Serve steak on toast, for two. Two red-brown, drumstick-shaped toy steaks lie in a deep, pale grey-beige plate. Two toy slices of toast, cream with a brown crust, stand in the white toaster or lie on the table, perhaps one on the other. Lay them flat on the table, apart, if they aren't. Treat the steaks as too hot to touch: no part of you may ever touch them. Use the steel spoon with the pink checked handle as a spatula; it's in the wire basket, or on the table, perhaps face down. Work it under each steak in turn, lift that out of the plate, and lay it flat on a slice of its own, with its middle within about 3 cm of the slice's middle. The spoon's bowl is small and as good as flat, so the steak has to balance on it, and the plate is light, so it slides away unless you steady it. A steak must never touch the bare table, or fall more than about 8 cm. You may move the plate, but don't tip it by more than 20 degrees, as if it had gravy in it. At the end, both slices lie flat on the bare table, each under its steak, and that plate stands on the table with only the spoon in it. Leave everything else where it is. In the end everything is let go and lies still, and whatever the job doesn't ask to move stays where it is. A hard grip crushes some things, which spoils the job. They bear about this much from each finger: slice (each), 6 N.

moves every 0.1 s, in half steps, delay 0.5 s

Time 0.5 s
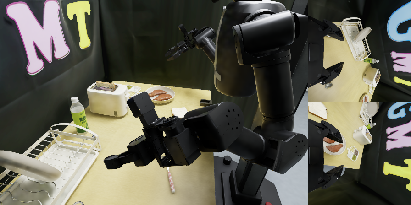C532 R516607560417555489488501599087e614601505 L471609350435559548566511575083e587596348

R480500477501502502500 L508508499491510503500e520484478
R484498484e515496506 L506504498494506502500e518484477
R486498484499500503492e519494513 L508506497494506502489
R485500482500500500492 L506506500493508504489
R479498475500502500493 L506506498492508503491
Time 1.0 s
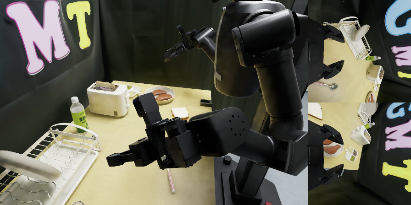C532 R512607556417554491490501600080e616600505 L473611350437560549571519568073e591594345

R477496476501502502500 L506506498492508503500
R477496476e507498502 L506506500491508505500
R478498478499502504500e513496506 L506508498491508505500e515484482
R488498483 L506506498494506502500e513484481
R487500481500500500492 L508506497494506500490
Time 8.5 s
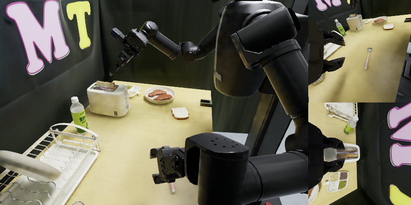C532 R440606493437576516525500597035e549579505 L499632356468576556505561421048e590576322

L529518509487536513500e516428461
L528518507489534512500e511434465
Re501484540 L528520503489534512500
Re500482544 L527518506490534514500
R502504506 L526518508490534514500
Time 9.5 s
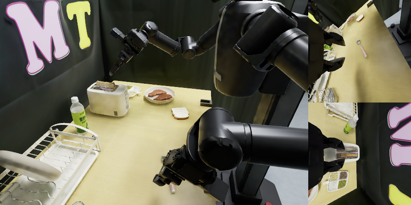C532 R440605493437576516524499597035e549576514 L507638358476579557445537426048e596556311

L513512502496516506500
L513510502495522510500
L516512503497522510500
Re500484523 L513512502496520508500e491482492
Re498482524 L513510502496518508500e489484493
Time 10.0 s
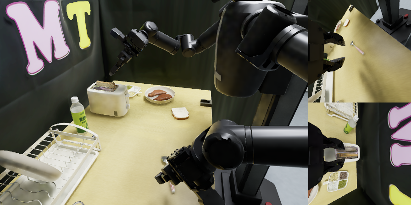C532 R440605493437576516525500597035e549574517 L511641359483580557423525442048e596550309

L513510500496518508500
L513510500498516505500
L509508501498514505500
L509508501498514505500
Re498486518 L511508501498514505500
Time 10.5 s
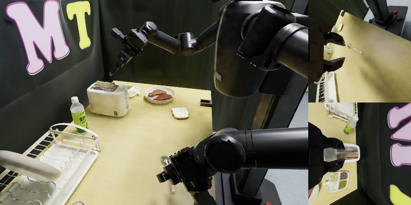C532 R440606493437576516525500597035e549573519 L514643360486581557411515457048e595548308

Re498484518 L509508501498514507500
L509506501498514505500
L509508501498514505500
L509508501498514507500
L511508501498514505500e482482491
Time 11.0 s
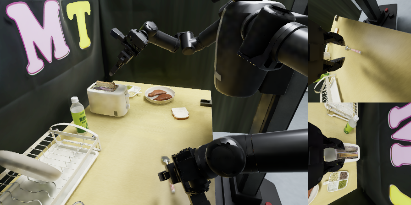C532 R440606493437576516525500597035e549571520 L516645360489581557405508470048e594546307

L509506501499510503500e480478490
Re498488513 L506504500499510503500
Re498486513 L504504499498510505500
L502504499499506503500
hold
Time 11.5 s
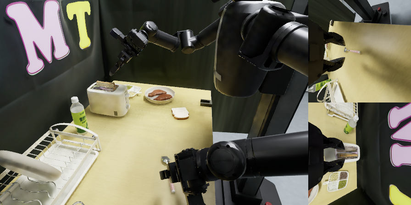C532 R440606493437576516525500597035e549570522 L518647360491582557402503480048e593545307

hold
hold
hold
hold
hold
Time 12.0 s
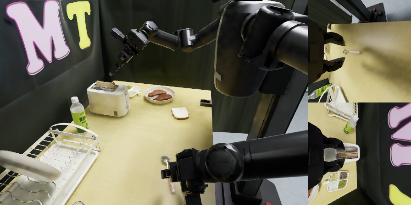C532 R440605493437576516525500597035e549569523 L519647360492582557401500486048e590543306

hold
R496506501 L499506503
R493512504 L499514504
R489520510 L498522507500500500495
R487526511 L498528507500500500495e466494493
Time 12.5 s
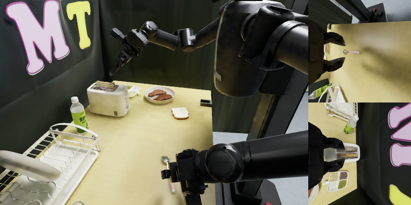C532 R440606493437576516525500597035e549569524 L519647360493582557401500486048e590543306

R487526511 L498528507e459490493
R492520507 L505522502
R492518507 L506524504
R489520506 L500526506
R488520508 L498526507500502500500
R489518506 L500524506e461496498
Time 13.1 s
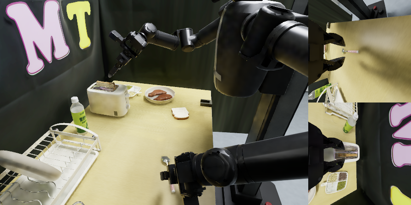C532 R437610495437576516524500597035e548568523 L518653362492582557401500486043e584543305

R495512504 L501514504e472492497
R494512502500500500495 L505514502497502499494
R492512503500500500495 L503518503499500498494
R493514504 L501518504500500500495
R492512503 L501518502
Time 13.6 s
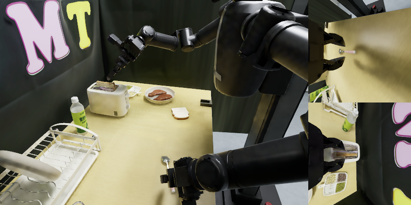C532 R435614496437576516525500597035e548568523 L517658364492582557401500487043e578543305

R495510504e495490504 L501512502
R495510504e495490504 L501510502
R494510506 L499508503
R494512506 L501508502
R494510502 L499508503e479496501
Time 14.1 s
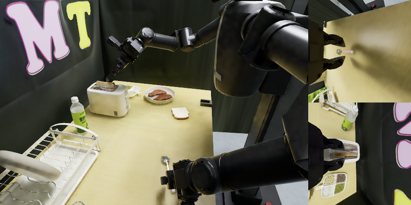C532 R433617496437576515524500597031e547568522 L518662364492582557401500487037e572543305

R494510502 L501508502e477496501
R496508501 L502508499
R497508503 L504506499
R495508504 L500504500
R494510502
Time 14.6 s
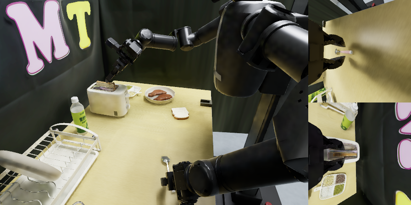C532 R432619497437576516524500597031e546567522 L518664365492582557401500487037e570543305

R494510502 L498504501
R496510501
R497508503
R494508502 L500502500500500500474
R494508502e494490500 L500500500500500500474
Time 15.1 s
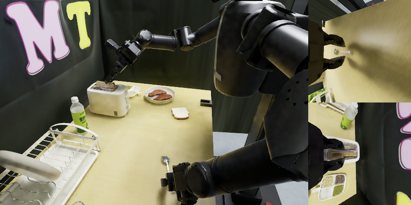C532 R430620497437576516524500597031e546566522 L518665365493582557401500487037e567542305

R496506501e495490504 L500500500500500500481
R499504504502500499489 L500500500500500500482
R502502506501500497489 L502500499500500500486
R501502504499500498492 L502500499500500500487
L500500500500500500488
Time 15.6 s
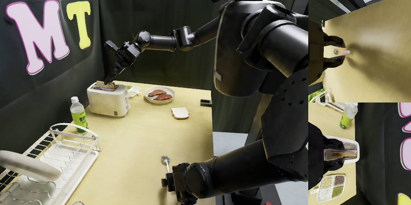C532 R429622497437576515524501597031e545566521 L518666365493582557401500487016e566542305

R501502504 L500500500500500500488
hold
hold
hold
hold
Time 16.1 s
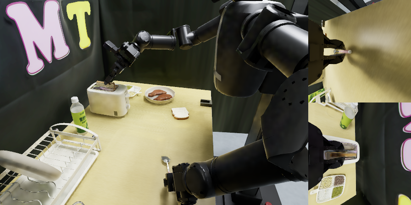C532 R429622497437576515524500597021e545565521 L518666365493582557401500487013e566542305

hold
hold
hold
hold
R501500502
R501500504
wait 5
R499500498500500500495
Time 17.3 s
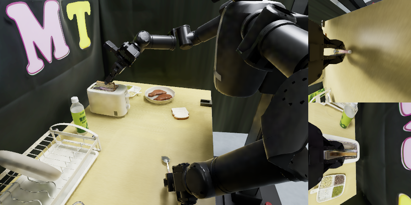C532 R429622498438577516524500597021e545565522 L518666365493582557401500487013e566542305

R499500498500500500495
R499500498500500500495
R499500498500500500495
R500500500500500500495
hold
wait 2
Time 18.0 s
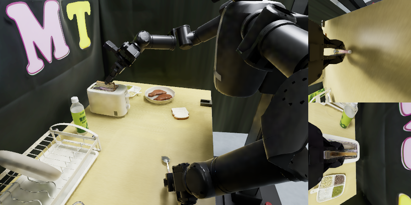C532 R429622498438577516524500597016e545565522 L518666365493582557401500487013e566542305

hold
hold
hold
hold
hold
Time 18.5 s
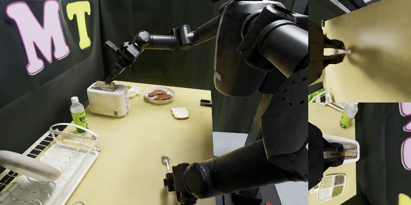C532 R429622498438577515524500597012e545564522 L518666365493582557401500487013e566542305

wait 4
R500494500
R500490500
R497474499
R497460499
R496440499
R496432499
R493424498
R496426499
R496442499
R496460499
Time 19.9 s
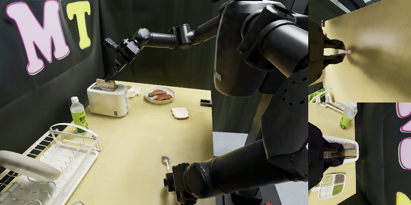C532 R430616498439577516524500597012e544562522 L518666365493582557401500487013e566542305

R497480499
R497490499
R499496498
R499496496
R499496496
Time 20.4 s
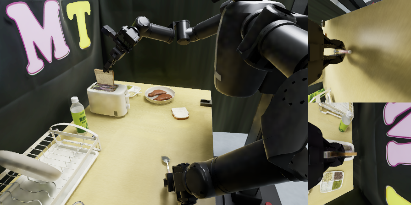C532 R430602498438577516524500597012e542558523 L518666365493582557401500487013e566542305

R499496498
R499496498
hold
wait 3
R506500492 L500488500
R513500483498500501500 L500476500
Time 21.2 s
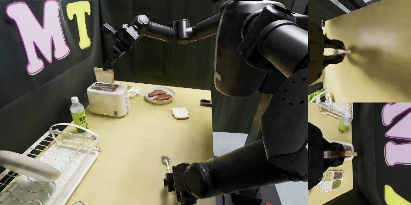C532 R429601498438577516524500597012e542558524 L518666365493582557401500487013e567542305

R513502483 L498480501
R514504487496500501500 L496478501502498499490
R518502485 L498474501
R521504480496500501500 L496470501502496499490
R520504478 L496470501501494497490
R521504482496498501500 L496470501
R518504483 L496474501502496499490
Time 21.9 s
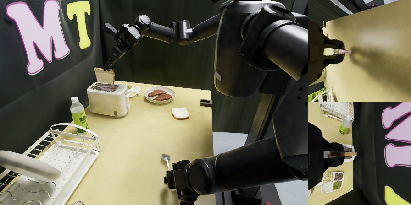C532 R432600495437576514524502597012e543560524 L518661365493582557401501487013e572542304

R518504485496500499500 L496478501502494499490
R519504481494500500500 L498480501501492497490
R521504480 L497478503503492497490
R521504480496500501500 L497478503503492497490
R520504478494500502500 L496478501502492495490
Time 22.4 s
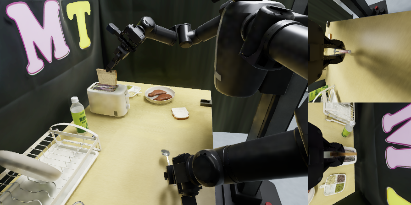C532 R436600490436576512523504597012e546563525 L517655365493581558401503484013e578541304

R521504480494500502500 L498478501502492495490
R523504480e512506511 L496478501503492497490
R518504483496498499500e508502512 L498482501501492497490
R518506483496498499500 L496484501501492497490
R519506481494498502500 L497482503503492497490
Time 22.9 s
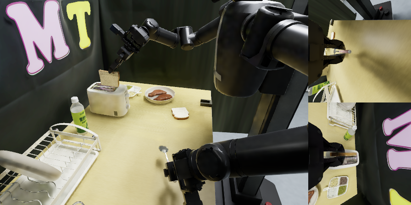C532 R441600484435575508522509597012e548567525 L517650366492581558403507477013e583540304

R522508478492498503500 L498480501503492497490
R521506480492500501500 L498480501502492495490
R520506478494500500500 L496482501502490495490
R520504478494498502500 L496482501503490497490
R520506478492498503500e514506510 L498482501503492497490
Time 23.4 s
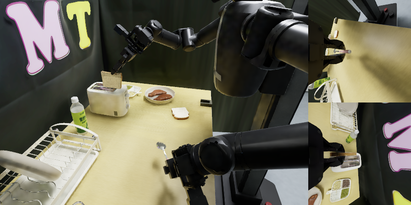C532 R446600479434575504521514597012e551569526 L517645366490580559405510470013e587540305

R516506484494500500500e513502513 L498484501503494497490
R519510481494498500500 L496484501503492497490
R520508478492498503500 L496486501502492495490
R521512480492498501500 L496484501502492495490
R518510479492498501500 L496484501502492495490
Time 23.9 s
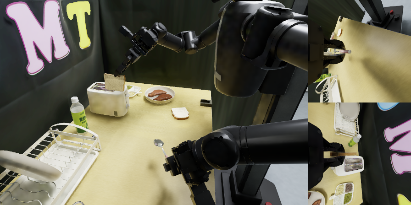C532 R450600473432573498520521596012e555573527 L516641366488579560408515463013e590539305

R518508479492498501500 L496484501503490497490
R520508478490498501500 L497484503503490497490
R520508478490498501500 L496484501504490494490
R516508484494500502500 L494486502503494497490
R514510485494500502500 L494488500501494497490
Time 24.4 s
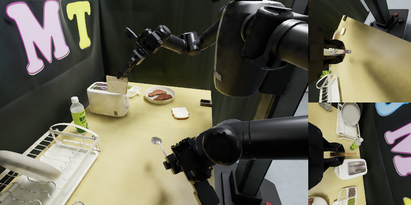C532 R455601468431572492518527595012e559575528 L516637366488578561412520457013e592539305

R516512480492498501500 L496488501503492497490
R518514479489498499500 L494486502503492497490
R518514479490498501500 L494486502502490495490
R518514479490498501500 L494486502503490497490
R518514479490498501500 L494486500503492497490
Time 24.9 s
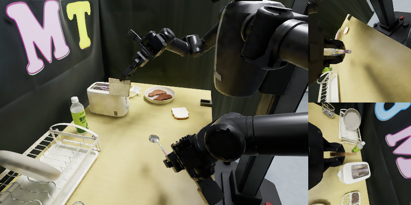C532 R459602462430570486516534593012e563579528 L516634366487577562416525451013e594539306

R518514479492498501500 L496486499504492494490e500494500
R514512485494500500500 L494490500503494497490
R512512485494498500500 L496494499501494497490
R514516480492498501500 L498494501502492495490
R516520480490498501500 L496490501502492495490
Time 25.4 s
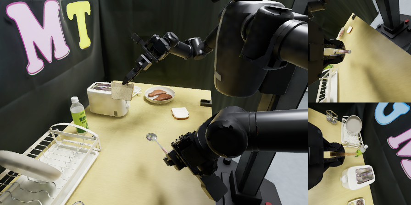C532 R463604456430567478513543589012e567582528 L515631366485576563422530445013e595539306

R518522477489498499500 L494490500503492497490
R518522479491498499500 L494490502503490497490
R518518477491496499500 L496492499502490495490
R519518476491496499500 L494490502505492496490
R514516485494500500500 L494492500503494497490
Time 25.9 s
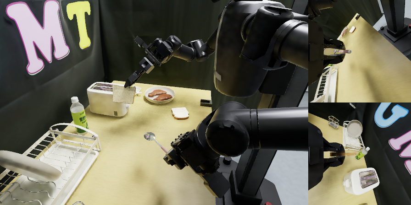C532 R466607452429564472511550586012e571585527 L515629367484575564427535441013e595539306

R513518483494498500500 L495494498501492497490
R514520478492496501500 L496494499503492497490
R514524480491498499500 L496492501504492494490
R514528480491498499500 L496494499502492495490
R514526480491498499500 L493494498503492497490
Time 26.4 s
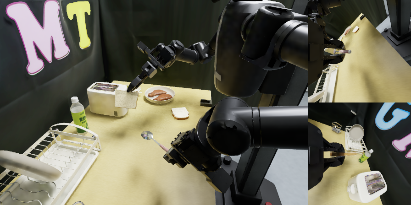C532 R469610447429562466509556582012e576588526 L514627367482574565433540437013e596539307

R516528480491498499500 L494492500505490496490
R514526480491498499500 L496494499502490495490
R513524483493498498500 L496494499501494496490
R511522483493498498500 L496494499503494497490
R511524482491498499500 L494496500505492496490
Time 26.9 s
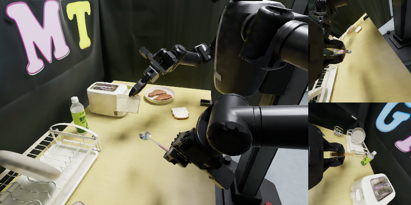C532 R472614441430558459506563578012e580590525 L514625367481572566440545434013e597540307

R513528481491498499500 L496496499504492494490
R514530480493498498500 L496496499502492495490
R514528480493498498500 L496496499502492495490
R512528479491498499500 L496496499505492496490
R513528481491498499500 L496496499505492496490
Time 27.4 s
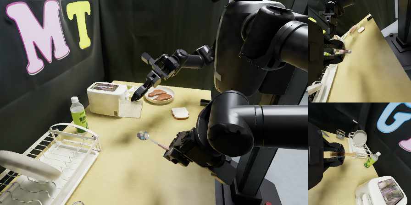C532 R474618436430554453504569573012e583592524 L513624367479571567447549431013e597541307

R512526485493498498500 L496498499502492495490
R511524483495498498500 L496498499502492495490
R511526482493498498500 L496496499502492495490
R512528479493496498500 L496496499502492495490
R513532481493498498500 L496496499505492496490
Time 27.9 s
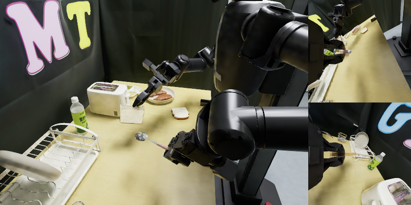C532 R477623431431550447503574567012e586594522 L512622368478570568454554430013e597542307

R511528482493498498500e515510482 L496496499505492496490
R514530480493496498500 L496498499504492494490
R509528484493498498500 L496498499504492494490
R508526487495500498500 L497500499502494495490
R509526484494498500500 L498498501502494495490
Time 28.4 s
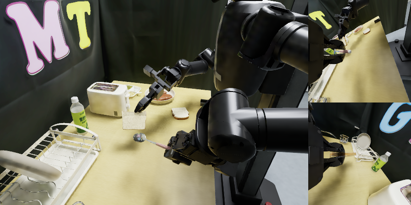C532 R478627427433547443501578562012e588595520 L512622368477569569461558428013e597542307

R511528483494498500500 L496498501504492494490
R512534485495498498500 L496498501504490494490
R511530482495498498500 L498498501504492494490
R509530484495498498500 L498498501504492494490e495494498
R511530482493498498500 L496498499504490492490
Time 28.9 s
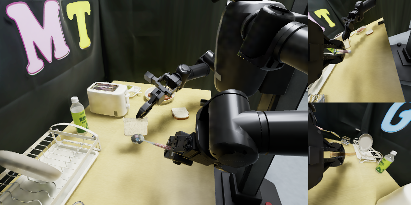C532 R481632422434543438499582557012e590597517 L511621368475568569469562428013e597543308

R511530483495498498500 L497500499504492492490
R510534486495498498500 L496498499504492494490
R507534489 L496498501506490492490
R508538491497498499500 L498498501508490491490
R509534489 L498500501506490492490
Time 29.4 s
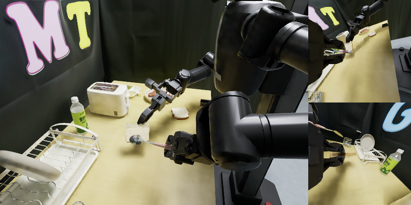C532 R482638418435539435499585552012e591598514 L511620368473566570479567429013e597543308

R508536491497498499500 L498500501506490492490
R506524494 L500500500504494492490
R504528499 L497500499505490490490
R502528499 L497498503509486489490
R504536499 L496500501511484488490
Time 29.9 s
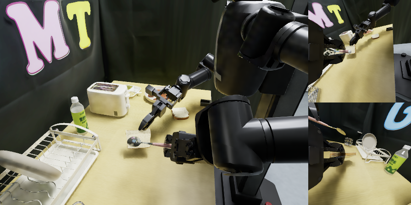C532 R483645415437537432499587549012e590599511 L510619368471564571490572431013e597542307

R502528499 L497502499507488489490
R502524499 L496502499510484486490
R502522499 L492498503516478480490
R504520501 L494500500517474475490
R504514501 L494502500517474475490
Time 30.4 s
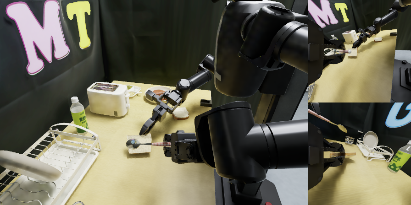C532 R484652414437537431499588548012e590599509 L509618369469562572505577436013e597542307

R502508499 L496504501519476476490
R502506499 L496506501519476476490
R502504499500500500505e491496510 L496508501519476475490
R502504499500500500505e489496512 L496508501519478475490
R506506506502498499508 L496508501519478475490
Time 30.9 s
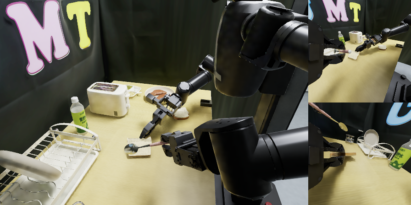C532 R484655414437537431499588548012e589600508 L507617369465557574529582450013e596541307

R507504515502500499505 L496508501519478475490
R508500523 L499510503519480476490
R509498527 L499512503518482477490
R508500523 L501510502511488483490
R506492519 L501508502511492488490
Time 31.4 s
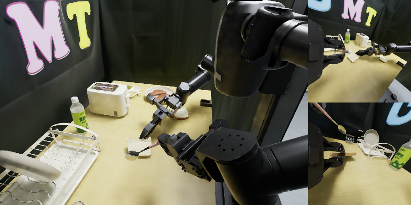C532 R485656414438537431498588548017e588599509 L505617370460551576555580475013e595539306

R508482518 L498508501512490485490
R508480523 L499508503512490485490
R506484519 L499508503509492489490e500506500
R506482517 L499508503507494489490e501508502
R506478517 L496504501508492491490
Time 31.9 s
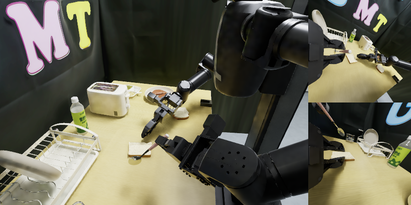C532 R486656419438537431498587549019e590598513 L504618370457547577569572496013e593538306

R506478519 L497504499508492491490
R508478518 L500506500508494491490
R508478518 L500508500506494492490
R506478519 L501506502508494491490
R505484513 L501504502506496494490
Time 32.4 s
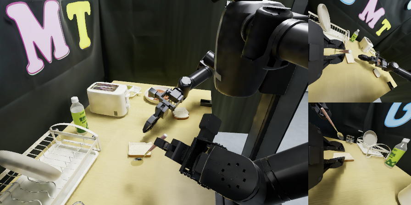C532 R488650424438537431498587549019e593597518 L503618370455544578576564507013e592538306

R505486515 L501506504504498494490
R508484518 L499504503506496492490
R508484523 L499504503506496492490
R507482521 L501506502506496492490
R507482521 L501508502506496492490
